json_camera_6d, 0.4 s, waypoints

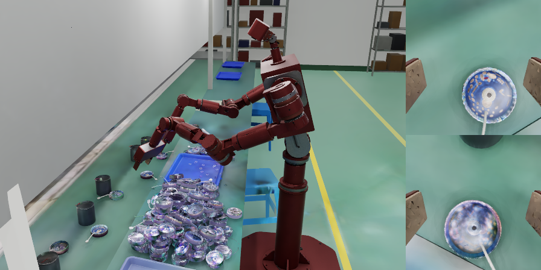R -238 65 2106, -48 86 15, -31 -33 89, 74. L -295 142 1880, -45 68 58, 58 -27 76, 74. Camera 844, 0 -94 -34
{"right": {"position": [-0.238, 0.065, 2.106], "rotation": [-0.820, -0.388, -0.422, -0.306, -0.325, 0.895], "gripper": 0.074}, "left": {"position": [-0.295, 0.142, 1.880], "rotation": [-0.679, -0.681, 0.276, 0.584, -0.273, 0.764], "gripper": 0.074}}

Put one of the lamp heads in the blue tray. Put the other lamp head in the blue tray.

{"right": {"position": [-0.239, 0.063, 2.108], "rotation": [-0.820, -0.390, -0.419, -0.302, -0.326, 0.896], "gripper": 0.074}, "left": {"position": [-0.291, 0.141, 1.885], "rotation": [-0.675, -0.682, 0.281, 0.592, -0.274, 0.758], "gripper": 0.073}}
